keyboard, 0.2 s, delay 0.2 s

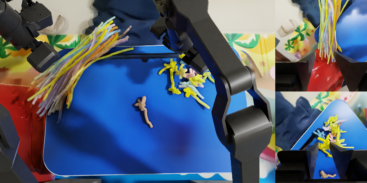R 117 632 296, 21 98 4, 67 -12 -73, 26. L -275 572 280, 5 100 1, 71 -2 -70, 50. Camera 708, -2 96 28, 100 2 0

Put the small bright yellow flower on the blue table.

R> a4 f2 s38 i3 q12 x8
